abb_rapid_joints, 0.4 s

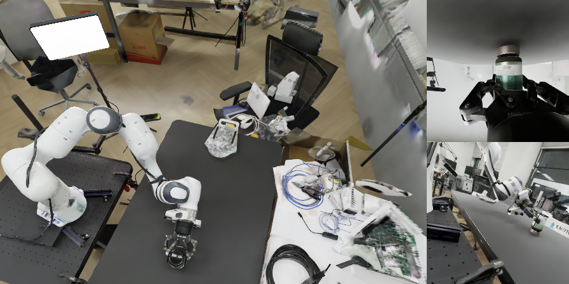R joints 65 70 -57 -113 -18 135 123, 572 -117 82, 4 -94 -34, 100 5 -1, 64. Camera 770 -262 1188, -14 56 -81, 97 24 -1
MoveAbsJ [64.7,69.7,-57.0,-113.1,-18.0,135.0,123.4], vmax, fine, tool0;
g_MoveTo 64.2;

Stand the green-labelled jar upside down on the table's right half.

MoveAbsJ [63.1,70.4,-55.9,-112.0,-18.6,135.8,124.1], vmax, fine, tool0;
g_MoveTo 39.5;
